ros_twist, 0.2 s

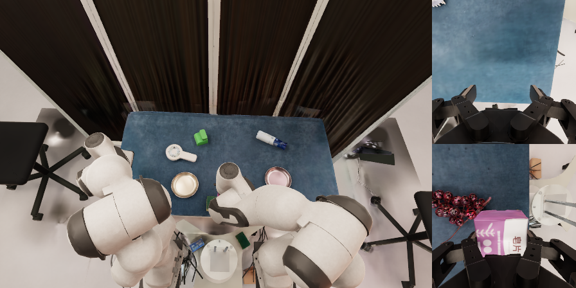R 243 -27 97, 0 0 -100, -100 6 0, 58. L 332 448 141, 0 0 -100, -100 1 0, 85. Camera -82 26 1231, 47 0 -88, 2 -100 1

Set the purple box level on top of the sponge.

right_twist: {linear: {x: -0.031, y: 0.068, z: -0.031}, angular: {x: 0.00, y: 0.00, z: 0.00}}
right_gripper: {position: 0.058}
left_twist: {linear: {x: 0.000, y: 0.000, z: 0.000}, angular: {x: 0.00, y: 0.00, z: 0.00}}
left_gripper: {position: 0.085}
